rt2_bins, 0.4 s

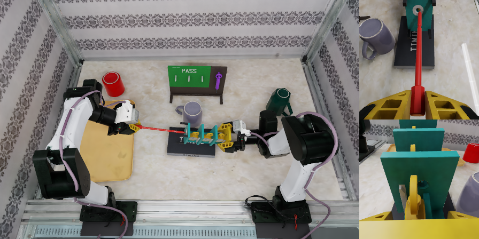R 255 -102 93, 4 99 -11, 99 -3 11, 52. L 248 195 197, 5 -75 -66, -99 3 -11, 12. Camera -185 17 963, 51 3 -86, 1 -100 -3

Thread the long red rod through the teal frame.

0 128 128 128 128 128 128 152 128 122 127 128 128 128 255
